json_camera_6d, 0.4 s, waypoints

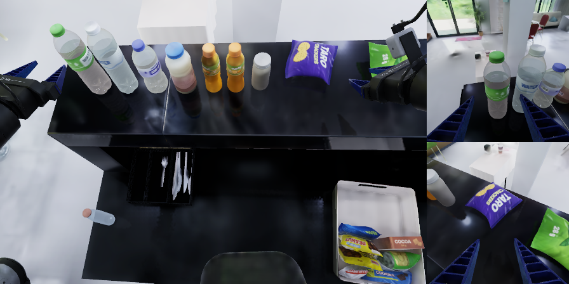R 348 -156 655, -31 -39 87, 88 -46 11, 56. L -374 -172 634, 24 -78 58, 97 17 -17, 73. Camera 1099, -9 -38 -92
{"right": {"position": [0.348, -0.156, 0.655], "rotation": [-0.361, -0.797, -0.485, 0.879, -0.464, 0.109], "gripper": 0.056}, "left": {"position": [-0.374, -0.172, 0.634], "rotation": [-0.028, -0.604, -0.796, 0.971, 0.173, -0.165], "gripper": 0.073}}

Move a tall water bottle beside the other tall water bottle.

{"done": true}
